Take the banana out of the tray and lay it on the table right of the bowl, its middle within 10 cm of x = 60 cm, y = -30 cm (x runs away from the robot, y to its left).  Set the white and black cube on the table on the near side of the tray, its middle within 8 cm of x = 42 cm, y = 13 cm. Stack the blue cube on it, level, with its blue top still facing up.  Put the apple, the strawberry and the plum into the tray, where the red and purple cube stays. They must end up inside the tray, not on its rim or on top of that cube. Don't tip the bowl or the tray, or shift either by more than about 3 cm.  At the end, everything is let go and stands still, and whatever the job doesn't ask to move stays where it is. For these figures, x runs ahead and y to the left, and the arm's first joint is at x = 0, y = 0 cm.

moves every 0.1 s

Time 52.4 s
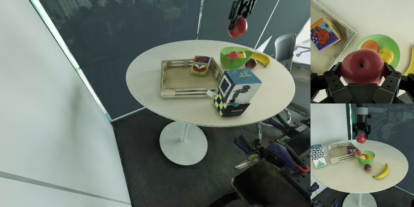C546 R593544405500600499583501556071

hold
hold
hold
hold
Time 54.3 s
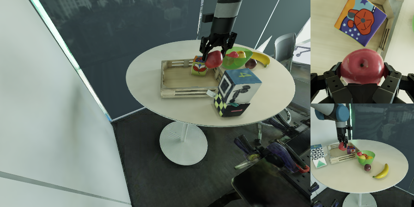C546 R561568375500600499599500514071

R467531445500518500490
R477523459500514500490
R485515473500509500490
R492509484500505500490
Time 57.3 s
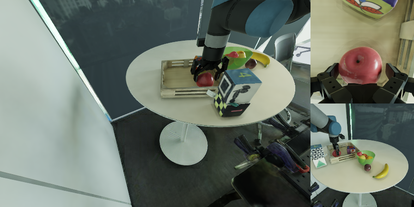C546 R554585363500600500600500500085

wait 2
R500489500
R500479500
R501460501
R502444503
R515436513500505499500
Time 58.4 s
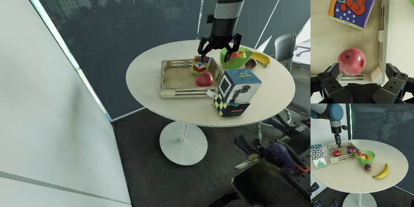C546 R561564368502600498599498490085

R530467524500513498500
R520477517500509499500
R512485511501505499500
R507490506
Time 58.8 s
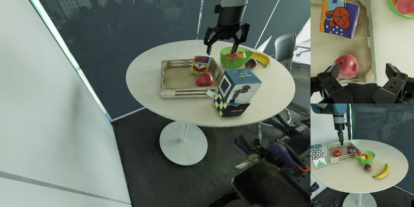C546 R567559373503600497598496482085

R503493504
R502495502
R501495502
R500496501
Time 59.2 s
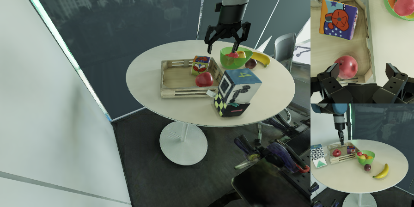C546 R567558373504600498598496481085

R500497501
R500498501
hold
hold
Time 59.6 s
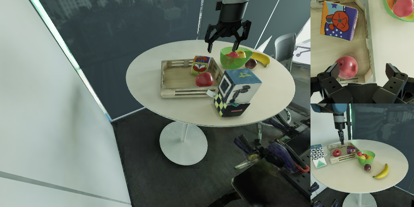C546 R567557374504600499598496481085

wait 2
R516503518499509499500
R556508556497529495500
R600513589496548491500
R593513581496544492500
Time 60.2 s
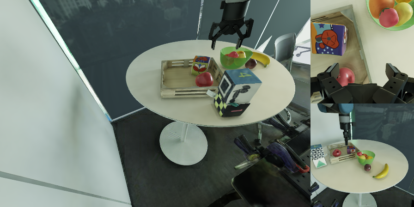C546 R578558384506600496593493463085

R595514576497543491500
R567511550498529494500
R544508531498519496500
R525506517499510498500
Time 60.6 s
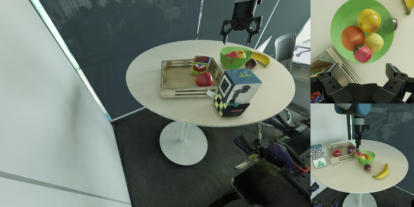C546 R596560398510599492578487439085

R512504508499505499500
R506504503
R502503501
R501503500
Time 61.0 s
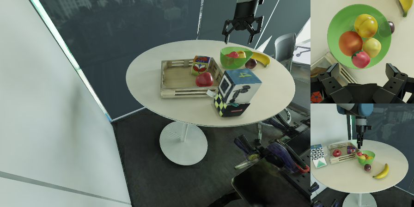C546 R598561400511599491576486437085

R500502500
hold
hold
hold
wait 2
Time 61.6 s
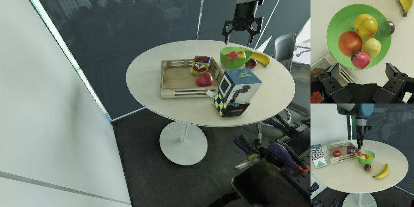C546 R598561400511599491576486437085

R499505501500505500469
R499511502500510500469
R499515502500513500469
R500519501500511500490
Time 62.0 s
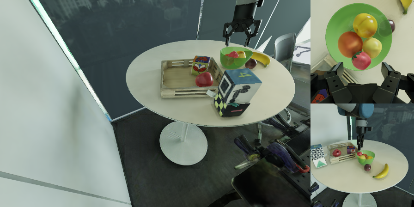C546 R598563400510599490572486432062

R501522500500508500484
R502524499500505500500
R502525498
R502524497
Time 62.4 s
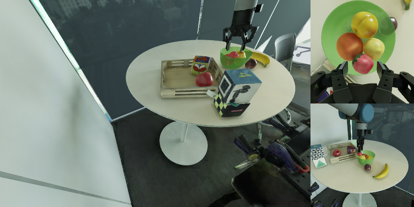C546 R598568400510599490569486429054

R502520497
R502516497
R502512498
R502509498
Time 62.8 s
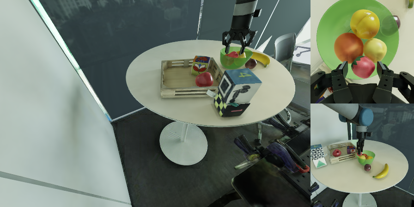C546 R598572400510599490568486428054

R501507498500500500460
R501505498500500500460
R501504498500500500460
R501503498
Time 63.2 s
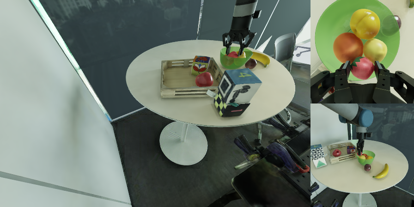C546 R599573400510599490569486428044

R501502499499500500460
R501502499499500500460
R500501499499500500460
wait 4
R499490501
R498480502
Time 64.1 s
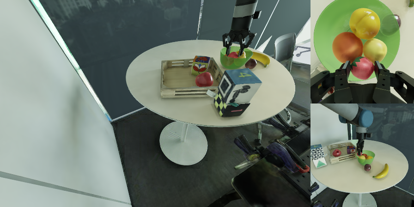C546 R599573399510599490569486429044

R495461504
R492445505
R476436500501502501490
R461432494502503501490
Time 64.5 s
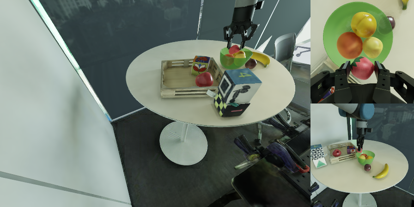C546 R597563400510599489568485428044

R446433487503505502490
R453449488503505502490
R446451484503505502490
R448456484503505502490
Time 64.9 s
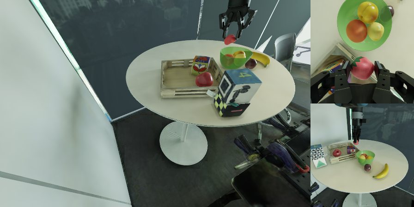C546 R585550397508599490566487426044

R447458484503505502490
R454464486503504502490
R462469488503504501490
R474478492502503501490
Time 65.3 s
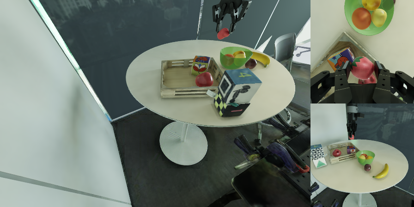C546 R574542394507599492563489423044

R484484495
R491489497
R495492499
R497493499
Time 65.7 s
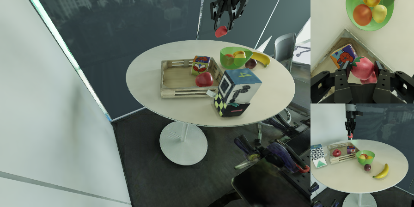C546 R571540393506600492562490422044

R498495500
R499496500
hold
hold
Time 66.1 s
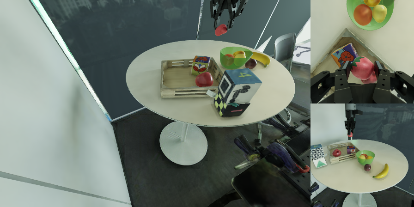C546 R571539393506600493562491422044

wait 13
R490511500
R464536498502504501490
R430569492504508502490
R397602479506511503490
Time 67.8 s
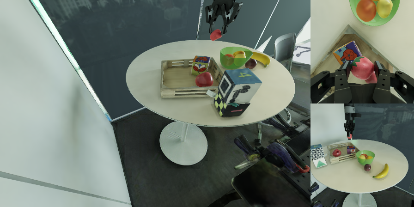C546 R564546393505600494560492420044

R410589480505510503490
R400601466505511504490
R427574471503508503490
R426576464503509503490
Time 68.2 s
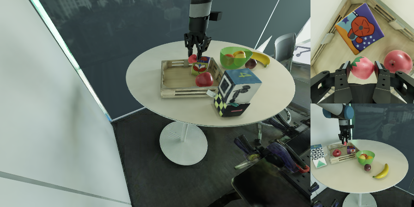C546 R542568387502600498553497415044

R438564465502507503490
R454548473502506502490
R470532481501504502490
R483518488
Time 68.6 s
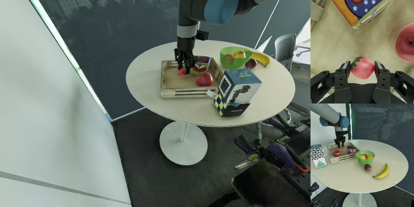C546 R530581381500600500548500412044

R491509493
R495504496
R497502498
R498501498
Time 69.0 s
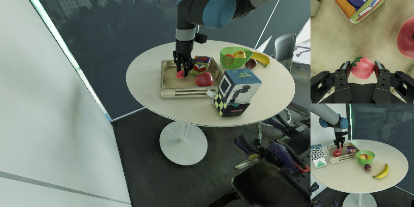C546 R529582380500600500547500412044

hold
hold
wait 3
R501504501
R501509501
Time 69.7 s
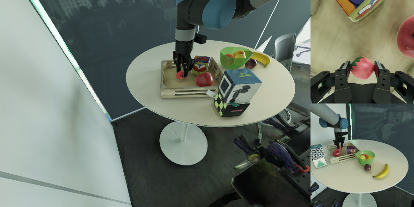C546 R528583379500600500548500412044

R501510501
R501511501
R501509501
R501507501
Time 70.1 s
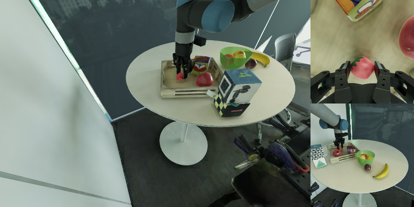C546 R528585379500600500548500412044

R501504501500500500518
R501503501500500500518
R501501501500500500518
R501501501500500500518
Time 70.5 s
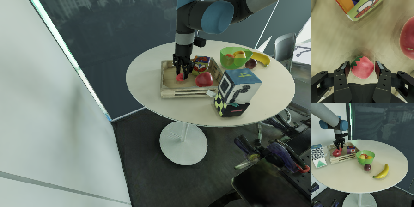C546 R528586379500600500548500412055

R501501501500500500514
hold
hold
hold
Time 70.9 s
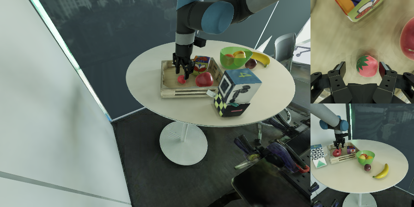C546 R529586379500600500548500412062

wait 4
R499491500
R499482500
R504468501500500500510
R509455502500501501510
R523449506500506504510
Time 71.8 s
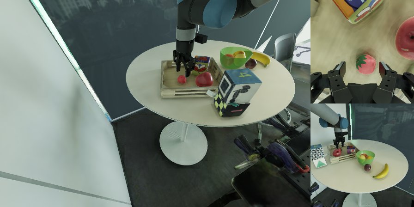C546 R530581379500600499547499412066

R536446509500510507510
R542451511500512508500
R545457510500513509500
R539466508500511508500
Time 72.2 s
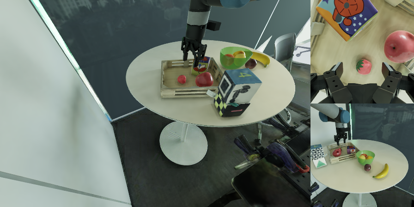C546 R539570382494600499540502408072

R532473506500509506500
R521481504500506504500
R513487502500504503500
R507492501500503502500
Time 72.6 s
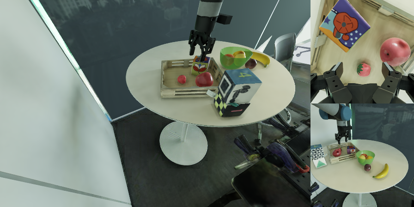C546 R545565383490599499534503406072

R503494500
R501496500
R500496500
R500497500
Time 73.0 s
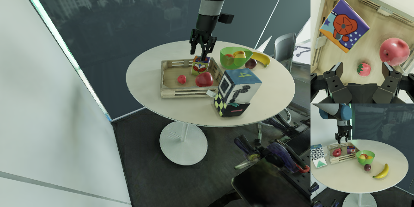C546 R545565383489599499533503406072

R500498500
hold
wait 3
R507501503
R525501511498503502500
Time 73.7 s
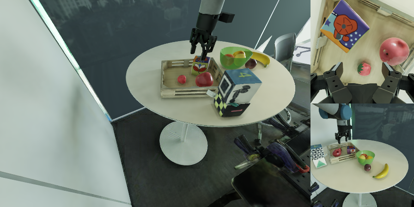C546 R546564383489599500532503405072

R553500522496508504500
R585500532495514508500
R616499539494519511500
R599499532495517510500
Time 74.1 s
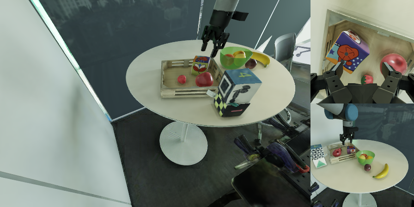C546 R563564390483599497523501403072

R617498531495520513500
R632496527496523515500
R608496519497518512500
R623495515498521514500
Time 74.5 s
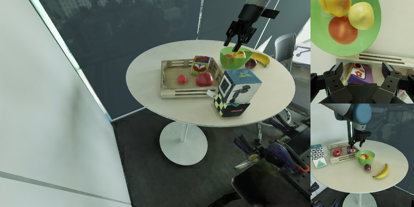C546 R591563397472596497506499400072

R629494508500523515500
R603495505501518512500
R608494500502520513500
R602494495503520512500
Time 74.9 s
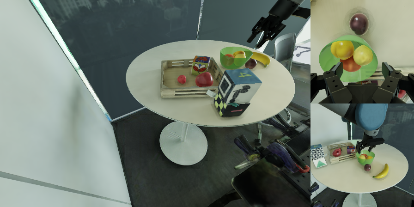C546 R618562398462592503489499401072

R595494492503519512500
R578495492503515509500
R553496493502510507500
R532498496502506504500
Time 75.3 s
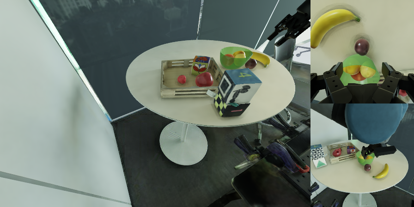C546 R638561396455589511476500403072

R516499498501503502500
R508499499
R503500500
hold
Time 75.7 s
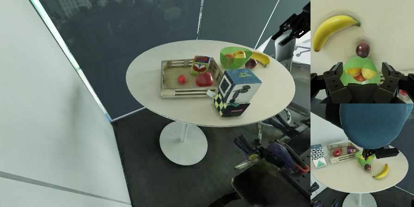C546 R641561396455588512474500403072

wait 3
R499506499
R499512498
R499516498
R496520499
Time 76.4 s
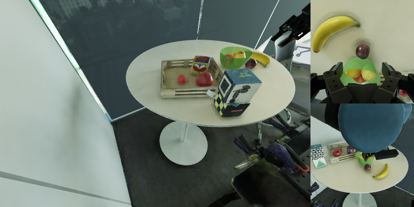C546 R641562396455588512474500403072

R494522500
R491523501
R489524502
R488524503
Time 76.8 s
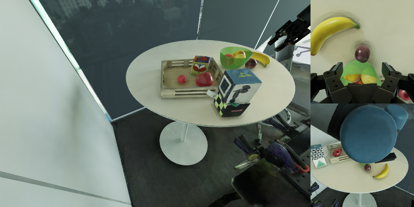C546 R639567396455588512474500403072

R488524503
R488524503
R488524503
R487524503
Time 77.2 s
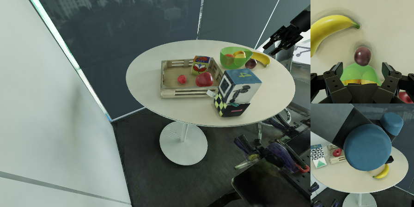C546 R637573397455588512474500403072

R487524503
R487524502
R487523502
R487523502
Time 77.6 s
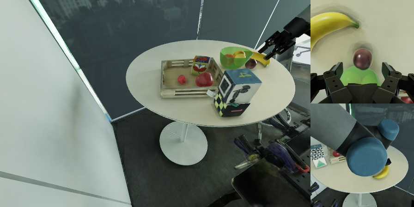C546 R634578397455588512474500403072

R487524502
R487524503
R487524503
R487524503
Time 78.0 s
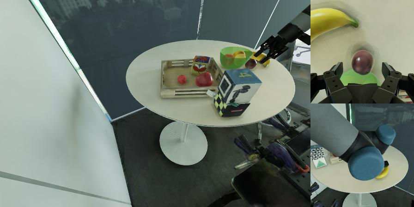C546 R631583398455588512474500403072

R487524503
R489520502
R491516501
R493512501
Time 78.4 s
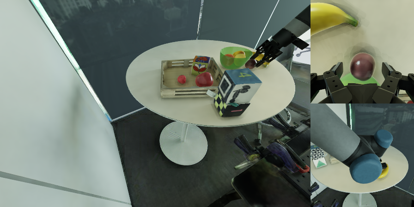C546 R629587399455588512474500403072

R495509500
R496506500499500500460
R497505500499500500460
R498504500499500500460
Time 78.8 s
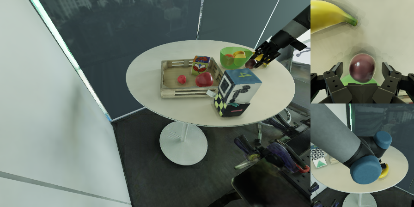C546 R628589399455588512474500403064

R498503500
R499502500500500500460
R499501499500500500460
R499501499500500500460
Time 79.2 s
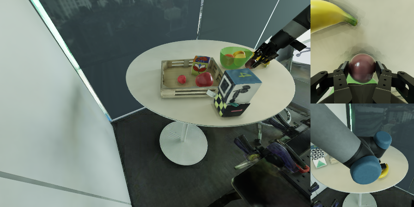C546 R628589399455588512474500403049

R499501499500500500460
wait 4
R504493498
R508485497
R515471495
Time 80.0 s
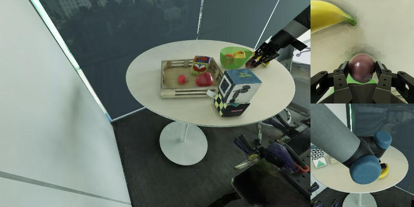C546 R629588398455588512474500403049

R522458494
R524444494
R524434493
R503434495500496496490
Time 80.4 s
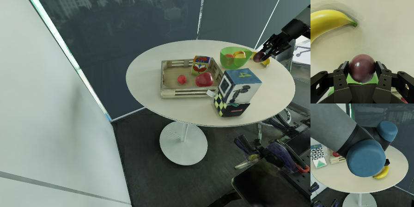C546 R633576397454588512474500403049

R482437497500492492490
R467446499500490490490
R459454500500488488490
R462464500500490490490
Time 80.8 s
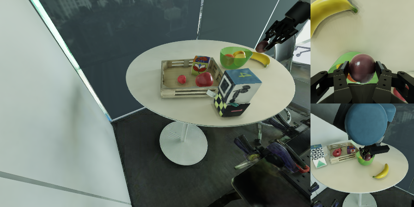C546 R628564396460591508482501402049

R468472501501492492490
R478481501501494494490
R487487501501497496490
R493492501
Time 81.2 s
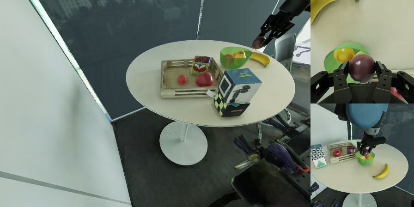C546 R622559396465593506487502401049

R497494501
R498496501
R499496501
R499497501
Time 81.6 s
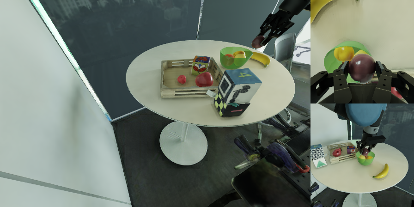C546 R621558396465594507487502401049

R500498501
hold
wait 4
R494501502499499500490
R477502509498496498490
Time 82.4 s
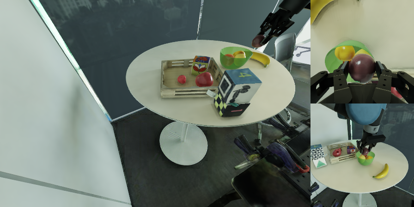C546 R620558396466594507488503401049

R451504519497492494490
R418507527495488490490
R383510532495484486490
R399509526496487488490
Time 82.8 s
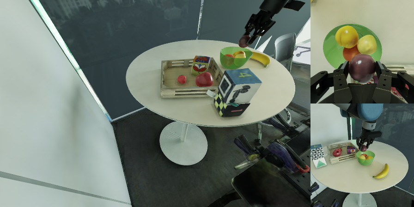C546 R604558402472596501496500400049

R375512522497485486490
R353516513499484484490
R379514508499487487490
R358517498501485486490
